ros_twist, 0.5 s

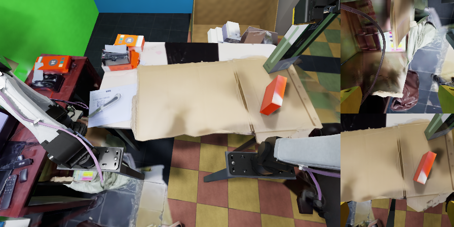R 275 -324 500, 48 0 -87, 1 -100 1, 93. L 160 518 -37, -4 22 -98, -6 -97 -22, 74. Camera -83 -3 744, 42 4 -91, 4 -100 -2

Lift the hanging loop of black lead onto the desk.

right_twist: {linear: {x: 0.000, y: 0.000, z: 0.000}, angular: {x: 0.00, y: 0.00, z: 0.00}}
right_gripper: {position: 0.093}
left_twist: {linear: {x: 0.000, y: 0.037, z: -0.093}, angular: {x: 0.09, y: 0.00, z: -0.02}}
left_gripper: {position: 0.055}
